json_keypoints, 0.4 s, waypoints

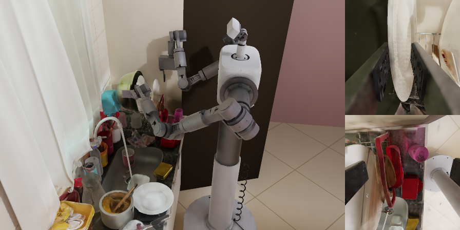R 401 -430 342, -1 0 -100, -100 2 1, 94. L 596 -233 338, 18 -85 -49, -98 -18 -5, 20. Camera 116 1552 1426, 12 -82 -56, -99 -14 0
{"right": {"points": [402.0, -429.6, 461.7, 457.5, -431.3, 341.0, 343.6, -428.6, 342.4]}, "left": {"points": [573.8, -130.3, 396.5, 575.8, -236.4, 336.9, 615.2, -229.3, 339.1]}}

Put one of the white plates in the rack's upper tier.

{"left": {"points": [569.3, -114.1, 409.7, 571.6, -220.1, 350.2, 610.3, -213.1, 352.3]}}
